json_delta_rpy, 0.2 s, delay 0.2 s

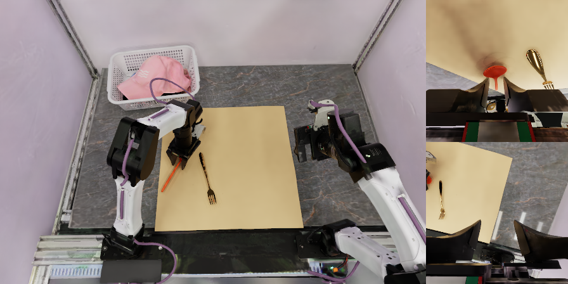R 251 -234 211, 67 18 -72, 27 -96 0, 82. L 292 177 14, -13 7 -99, -47 -89 0, 34. Camera -140 38 963, 48 2 -88, -1 -100 -2

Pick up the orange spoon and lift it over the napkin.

{"right": {"grip": 1.00}, "left": {"position": {"x": -0.2, "y": -1.2, "z": -0.7}, "rotation": {"roll": -0.3, "pitch": -0.1, "yaw": 0.1}, "grip": 0.36}}
